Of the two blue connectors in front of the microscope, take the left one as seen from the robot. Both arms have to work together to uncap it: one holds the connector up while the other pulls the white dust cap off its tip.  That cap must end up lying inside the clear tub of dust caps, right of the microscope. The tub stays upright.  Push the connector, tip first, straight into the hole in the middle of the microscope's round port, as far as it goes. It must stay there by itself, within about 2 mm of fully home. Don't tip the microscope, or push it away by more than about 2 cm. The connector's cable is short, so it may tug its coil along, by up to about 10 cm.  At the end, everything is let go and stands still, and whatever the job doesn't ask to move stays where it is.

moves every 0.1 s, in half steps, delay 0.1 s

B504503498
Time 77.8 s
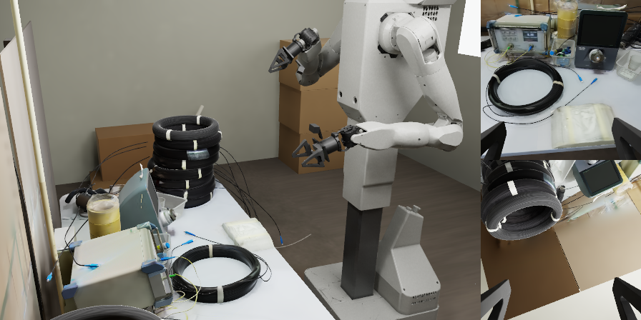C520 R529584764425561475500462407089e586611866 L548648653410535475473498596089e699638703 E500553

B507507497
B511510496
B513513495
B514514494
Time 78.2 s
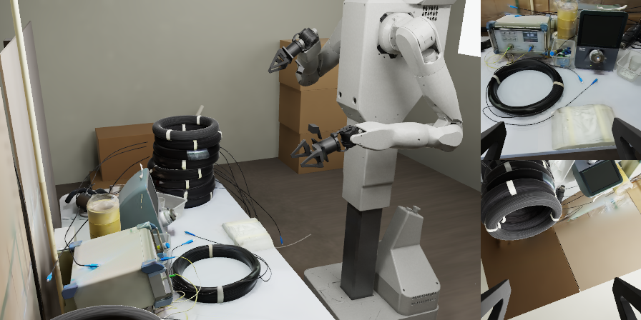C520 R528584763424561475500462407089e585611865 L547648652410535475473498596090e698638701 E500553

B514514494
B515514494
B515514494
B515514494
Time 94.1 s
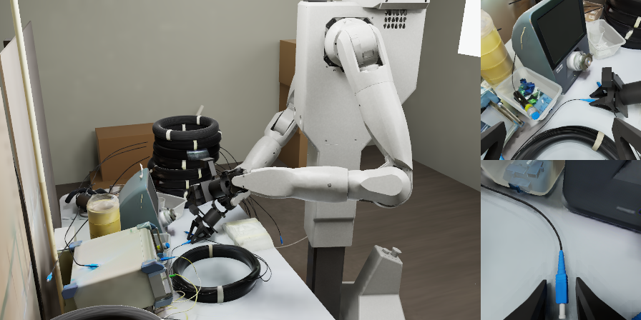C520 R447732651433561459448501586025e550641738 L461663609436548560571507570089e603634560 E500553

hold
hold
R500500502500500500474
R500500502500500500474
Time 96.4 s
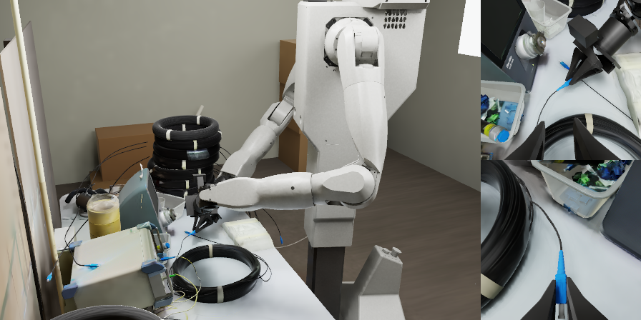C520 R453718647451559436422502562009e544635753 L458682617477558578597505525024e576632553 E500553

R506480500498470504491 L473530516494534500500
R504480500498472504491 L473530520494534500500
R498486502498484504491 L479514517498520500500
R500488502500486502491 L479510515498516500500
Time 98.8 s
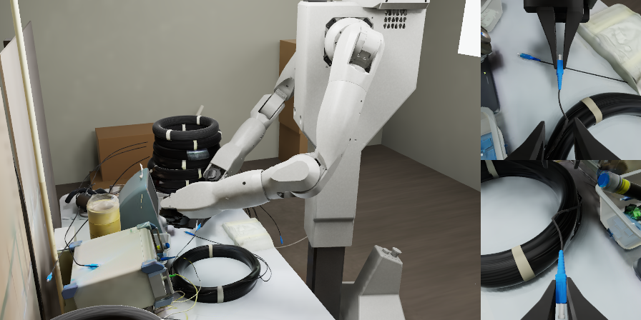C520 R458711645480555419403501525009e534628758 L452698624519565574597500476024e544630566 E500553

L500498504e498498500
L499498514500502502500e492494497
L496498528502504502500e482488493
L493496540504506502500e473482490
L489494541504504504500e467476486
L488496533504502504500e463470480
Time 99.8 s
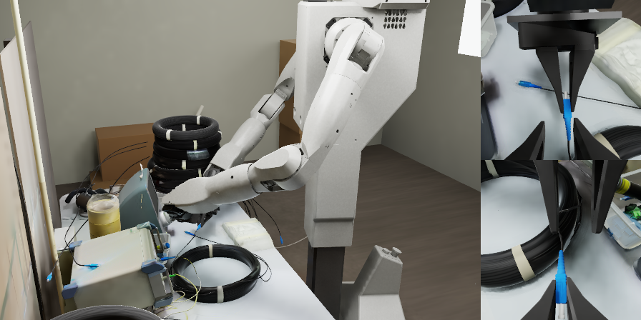C520 R458711645480555419403501525009e534628758 L454700641522562575596502471024e534622562 E500553

L495514486496496500500e466458474
L494516476496494500500e469460476
L492516469496494500500e473464478
L492514467496494500500e479470481
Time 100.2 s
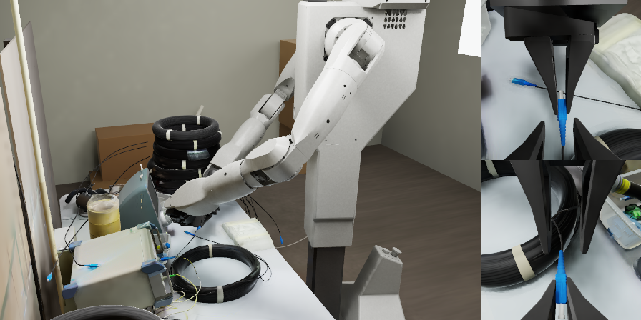C520 R458711645480555419403501525009e534628758 L456705640521563575596501472024e528615558 E500553

L490508471496494500500e485476483
L491502479e491484487
L493498488e496492494
L496498494
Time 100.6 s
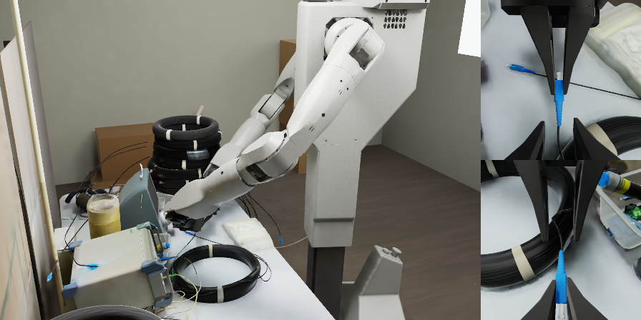C520 R458711645480555419403501525009e534628758 L455707636520564574597500474024e525611555 E500553

L498500496
L498500496
L498500496
hold
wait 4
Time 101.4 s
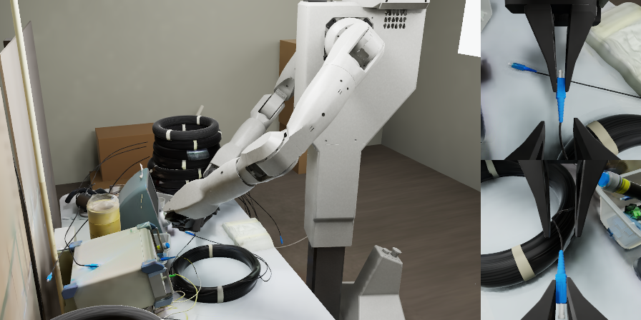C520 R458711645480555419403501525009e534628758 L455707636519564574597500475024e525611555 E500553

hold
L505510510
L509516519
L509518519
L514518525
L513516523
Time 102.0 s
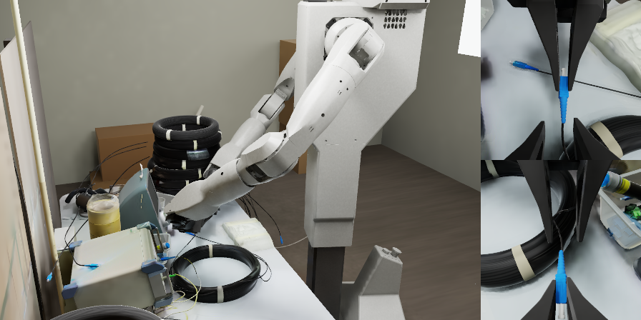C520 R458711645480555419403501525009e534628758 L455709637518564574597500476024e525612556 E500553

L509514519
L509512513
L509512513
L509512515
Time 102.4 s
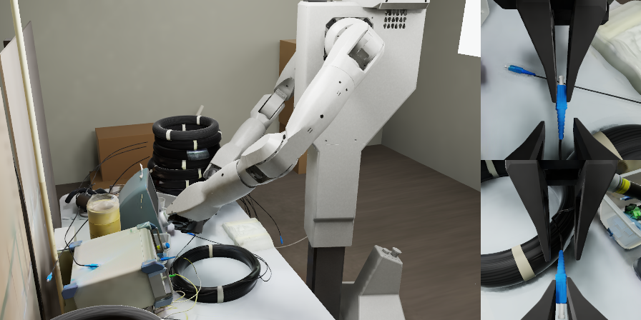C520 R458711645480555419403501525009e534628758 L456711640518564574597500476024e525613558 E500553

L509510515
L507506512
L506504506
L504502504
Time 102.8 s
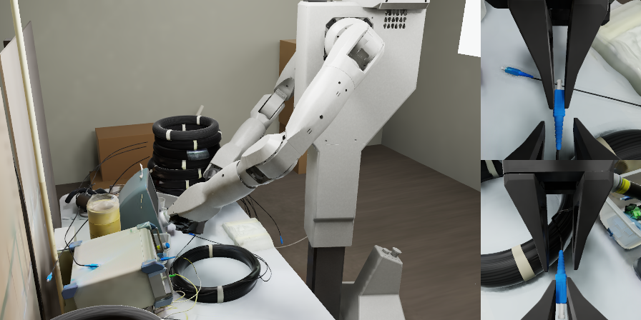C520 R458711645480555419403501525009e534628758 L457712641518564574597500476024e525614559 E500553

L504502504
L504502504
L504502504
L502502502
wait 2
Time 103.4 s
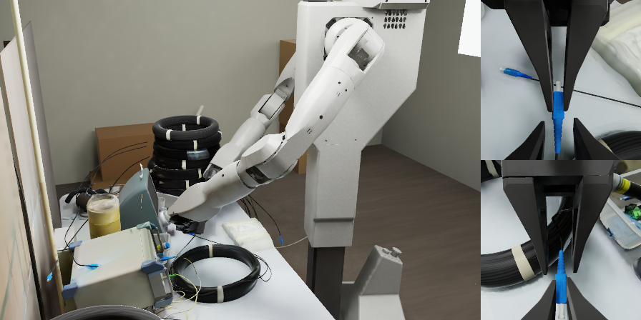C520 R458711645480555419403501525009e534628758 L457712642519564574597500475024e525614559 E500553

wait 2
L500500500500500500477
L500500500500500500477
L500500500500500500489
L500500500500500500494
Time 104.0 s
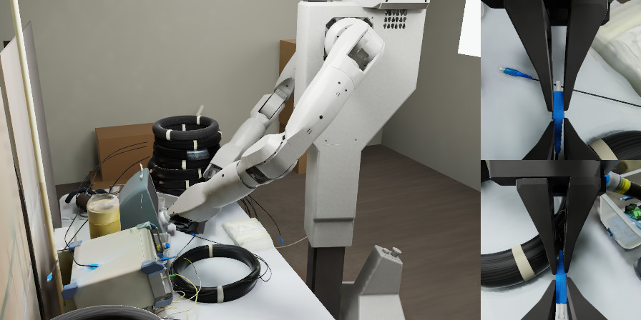C520 R458711645480555419403501525009e534628758 L457712641519564574597500475008e525614560 E500553

L500500500500500500494
L500500500500500500494
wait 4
R500500500500500502514
R500500500500500502508
R500498500500500500506
hold
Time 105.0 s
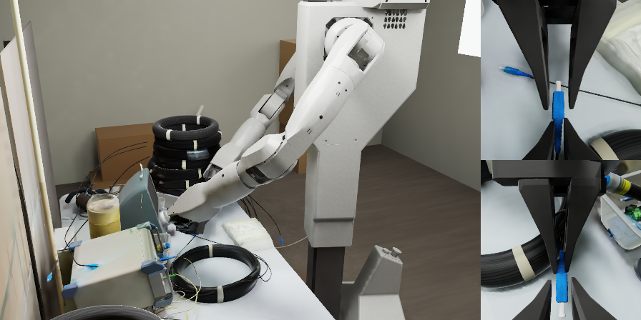C520 R458711645480555419403501525017e534628758 L457713641519565574597500475007e525614560 E500553

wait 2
R502500506
R503500514
R503502518
R505502518
R507502514
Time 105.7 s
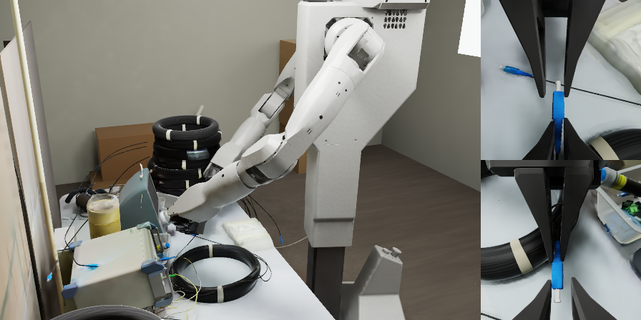C520 R458712648479556419403500525017e534627760 L457713641519565574597500476007e525614560 E500553

R507500514
R507500510
R504500506
hold
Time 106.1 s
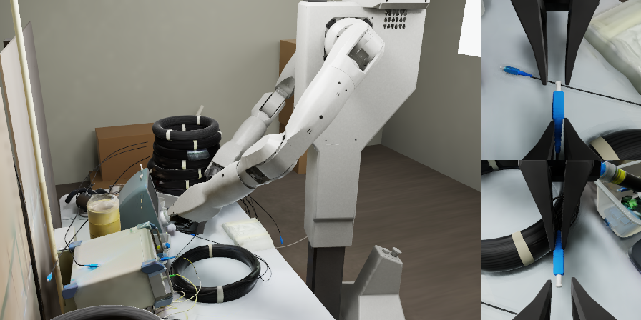C520 R459712650479556420403500525017e535627762 L457713641519565574597500476007e525614560 E500553

R504500496
R504500496
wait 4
R500498494
R501498490
R499498492
R498498494
R498498496
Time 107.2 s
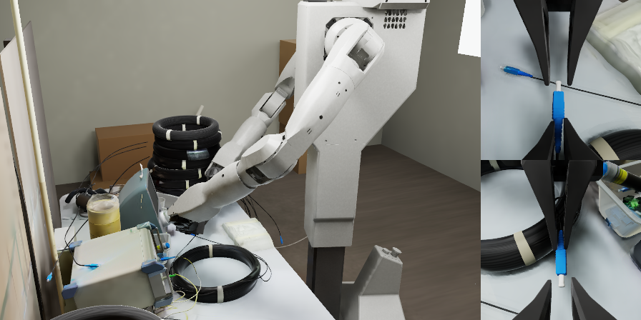C520 R459712650480556419403500525017e535627762 L457713641519565574597500476007e525614560 E500553

hold
hold
R498500500500500500482
R500500498500500500482
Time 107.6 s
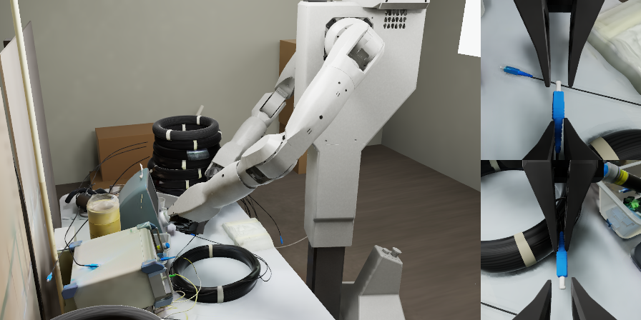C520 R459712649480555419403500525011e535627761 L457713641519565574597500475007e525614560 E500553

R500500500500500500494
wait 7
R502500504
R503498508
R503500514
R505500516
R505500514
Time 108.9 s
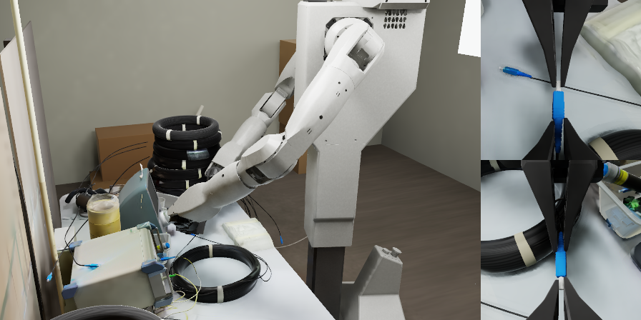C520 R459712650480556419403500525004e536627762 L457713641519564574597500475007e525614560 E500553

R505502518
R505502520
R507502522
R507504522
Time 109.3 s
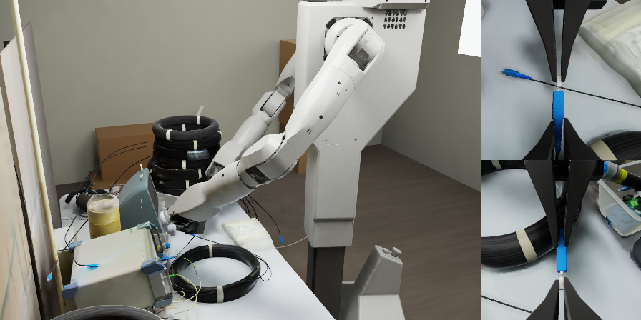C520 R460712652480555419403500524004e536626763 L457713641519564574597500475007e525614560 E500553

R505502514
R504500506
R502500504
R500502504
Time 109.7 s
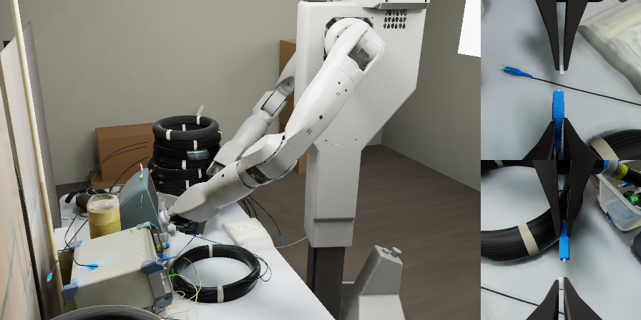C520 R461712653480556419403500524004e537626765 L457713641519564574597500475007e525614560 E500553

R500502504
R500502504
hold
R493492522504512498496
R485482539506524494496
R483478551510530493496
R482482555510530493496
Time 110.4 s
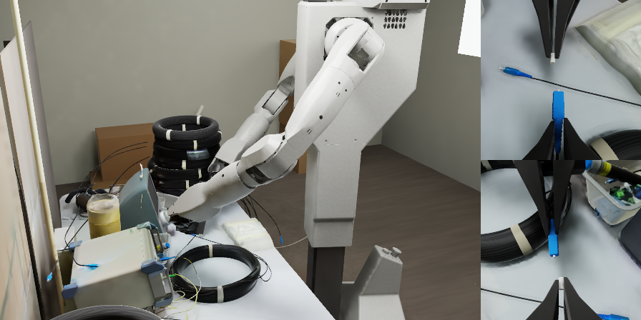C520 R459709657473558423406502534004e539625768 L457713641519564574597500475007e525614560 E500553

R485482551510528493496
R487480547510528493496
R487480547510528495496 L498496506505490490494
R485480547508528495496 L495494512509478481494
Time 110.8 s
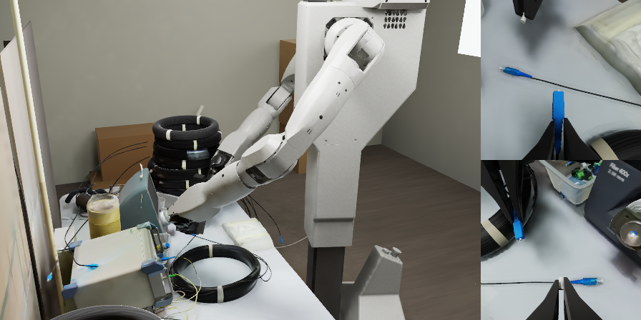C520 R455705667461565435416503553004e543623774 L457712642519564575597499476007e526615560 E500553

R487484547508528493496 L497496514514472475494
R485484547511528491496 L503498516514472475494
R481484543511528491496 L505498518514472473494
R479486541508528493496 L505496520514474473494
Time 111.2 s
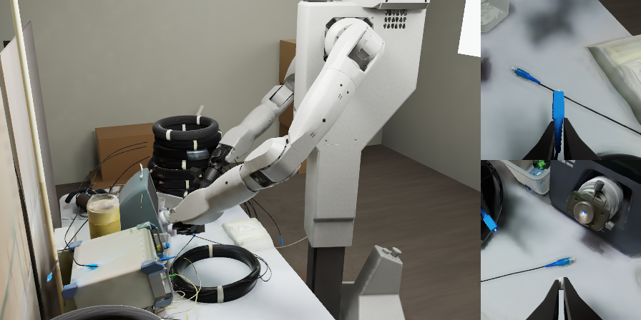C520 R451702677453571448429503570004e547622777 L455711643512555583599485495007e528617561 E500553

R478488537507528492496 L503496520514474475494
R480494537507528490496 L503496522516474475494
R478498535507528490496 L502494524516472475494
R474496528507528490496 L504496524516474473494
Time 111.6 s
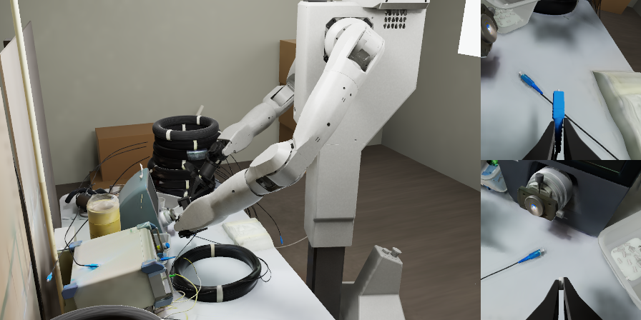C520 R445700687447577463445502583004e549623777 L454710645503545589594468513007e532621562 E500553

R475498522505528490496 L507496522516474475494
R473502522505528490496 L505494522516474475494
R470506524505528488496 L505494522514474475494
R468510526505528488496 L505494520514474473494
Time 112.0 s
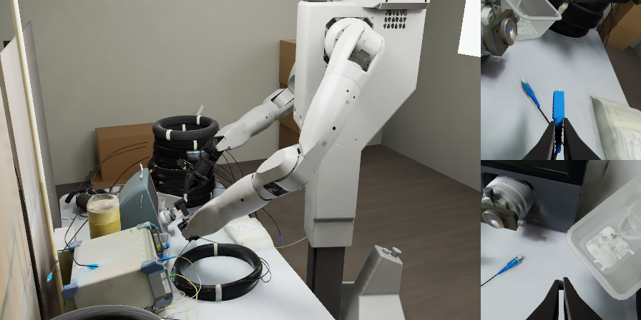C520 R439699693446581477463502593004e549626772 L453709648492537593582450527007e537624562 E500553

R465508522505528488496 L503494518516474475494
R465510520505528488496e474512462 L503496516516472475494
R463510518503528488496e468508462 L505498516514472475494
R455504521503528490496 L509494521516474473494
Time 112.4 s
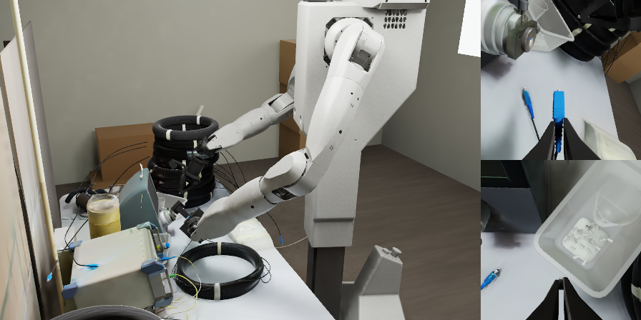C520 R433702699451587491483501599004e547630765 L451708651478531593566434537007e543628563 E500553

R467498514502518496496 L509496515511486485494
R474500504502514496496 L507498512509488487494
R480504507502516494496 L503496514509486485494
R477510511503518492496e473500476 L501490518511484485494
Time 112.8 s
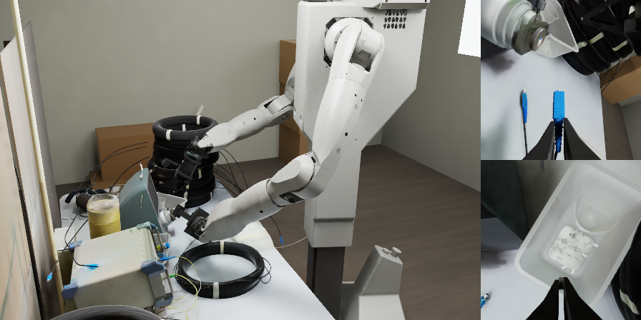C520 R427702704454589499497499600004e542631760 L451707652469528591552425540007e548630563 E500553

R482502501500510496496e475494490 L509496519507492490494
R476492504500506498496 L513498519507494492494
R481496511502508498496 L505494516509494493494
R483500511502510496496 L503492518509492493494
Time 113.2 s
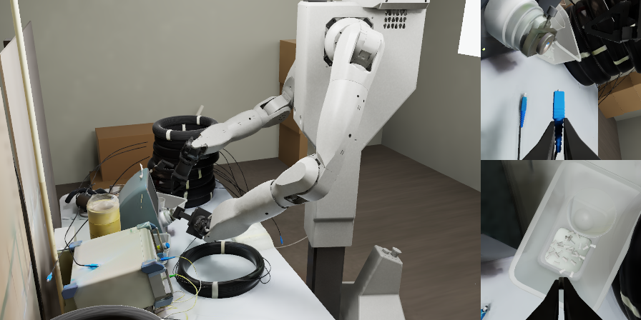C520 R424703705457590503505499600004e539631757 L451707652464527589543420542007e551631563 E500553

R488502505502510496496 L503492518507492492494
R486500499500510498496 L507492520507494490494
R484498501500508498496e481494489 L509494519509494491494
R488498503e482492499 L507494516506496494494
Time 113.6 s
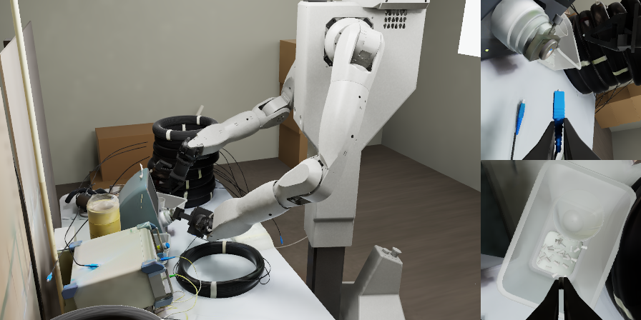C520 R422704707460591507511498599004e537631754 L450706653459527587536417542007e553632564 E500553

R488494503 L507494516
R494496504 L507494516
L505492514
L505494514
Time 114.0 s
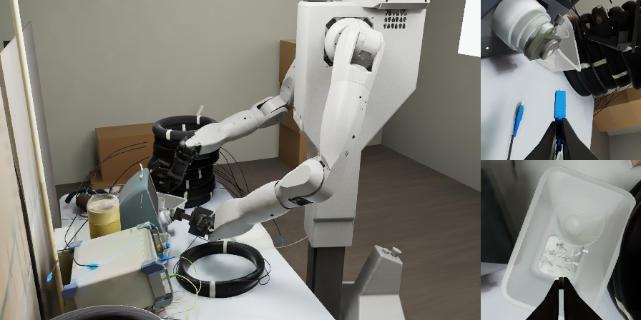C520 R420703707460591507513498599004e535631754 L450707653458526587534416542006e554633564 E500553

L505494512
L505496510
L503496508
L502498504
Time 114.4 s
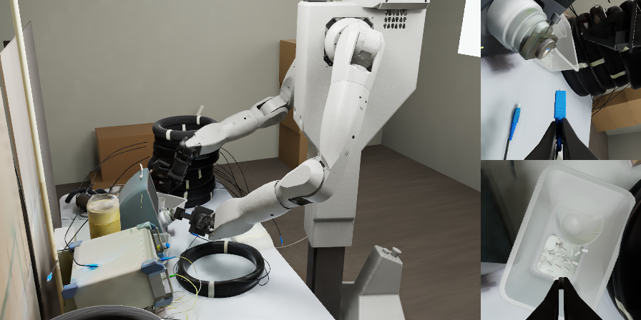C520 R421704707460591507513498599004e535631754 L451706655459526587534415541006e554633564 E500553

hold
hold
hold
R498518502 L497496508507490490496
R498536502 L495494514511480481495
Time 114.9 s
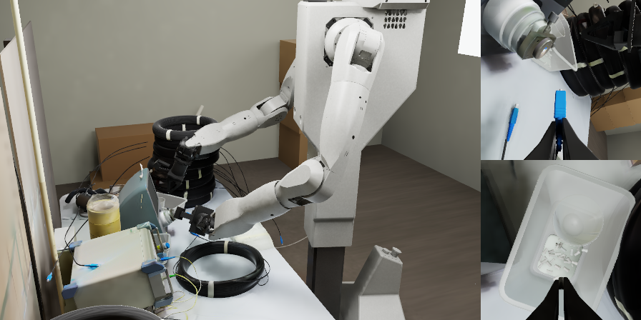C520 R420704707460591507513498599004e535631753 L451706655458525587532414540006e555633565 E500553

R500544502 L500496524514474477496
R502544498 L508498529514476477496
R500536494 L508496531514476477496
R498530494 L504496526514474477496
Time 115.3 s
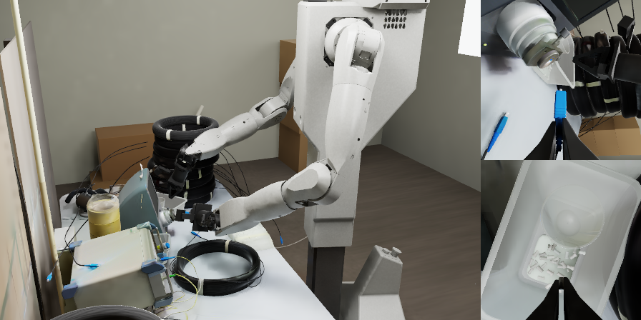C520 R421712709461592508513497599004e535631752 L449704658446525581512408537006e560636568 E500553

R498524496 L500494524514474477496
R498522498 L503496522512474475496
R498520496 L504498524512476475496
R498518496 L502496524514476477496
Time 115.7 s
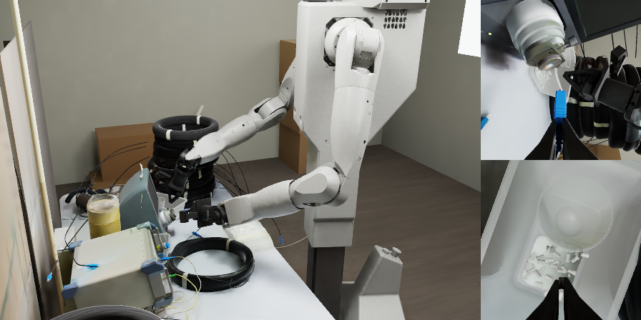C520 R421717709461592508513497599004e534631750 L448703661436528572490405528006e567640573 E500553

R498514494 L502498524514474477496
R499512492 L504496528514474475496
R498510494 L510494537514476475496
R498510494 L508498531512478477496
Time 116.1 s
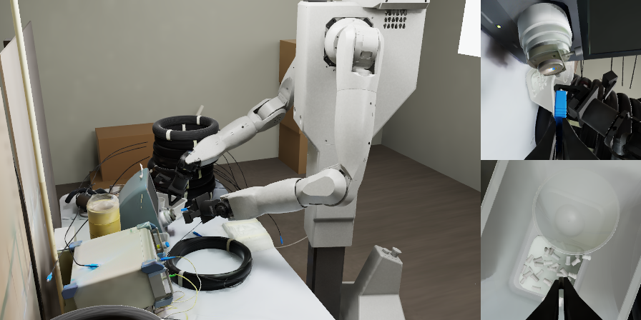C520 R420720710461592508514497599004e533631749 L446702663427533560471406516006e572643579 E500553

R500506496 L512496531511488485496
R500504494 L512500533509496489496
R498504494 L510504535509498491496
R500506494 L504502534509496491496
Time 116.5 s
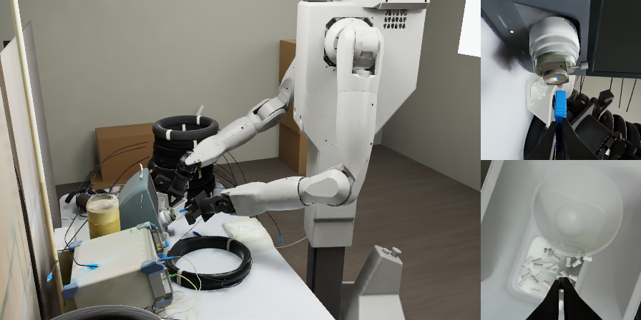C520 R420722710460591508514497599004e533632748 L444702663424537553461408508006e574644584 E500553

R500504494 L502504532509496489496
R498502494 L506504532509498489496
R498502494 L510502531507502492496
R499500492 L514500529504504496496
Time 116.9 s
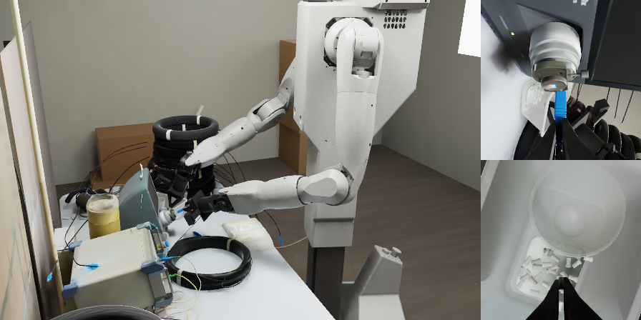C520 R420723710461592508514497599004e533632748 L442702663422539550457410502006e574645587 E500553

R501500492 L516502527502506498496
R500500494 L516502527502506498496
R500500496 L516502527502506496496e507504514
L516502527502506496496e507504514
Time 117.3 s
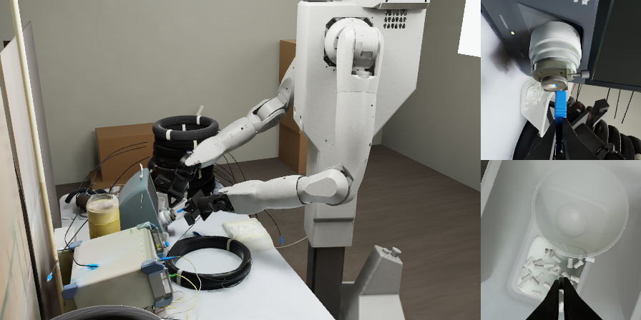C520 R420723709460592508513497599004e533632748 L442702664422539550456410502006e574645587 E500553

L514500525504504498496
L512498525
L511498521
L511498521
